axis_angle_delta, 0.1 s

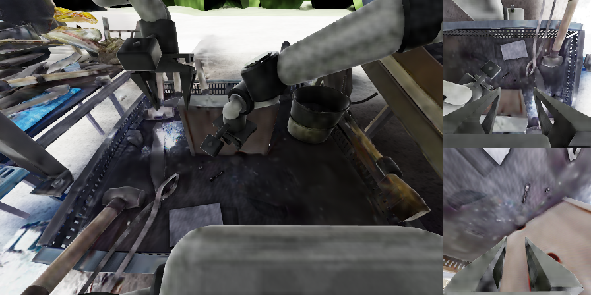R 401 26 633, 14 -6 -99, 64 77 5, 34. L 353 167 802, -27 0 -96, 0 100 0, 60. Base. Camera 66 60 977, 68 1 -73, 1 -100 -1

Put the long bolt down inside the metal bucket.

right position: 0.1 1.0 -1.6; rotation: 0.14 -0.28 -0.95 3.6; gripper: 3.4
left position: 0.0 0.0 0.0; rotation: 0.05 -0.33 0.94 0.1; gripper: 6.0
base: 0.0 0.0 0.0
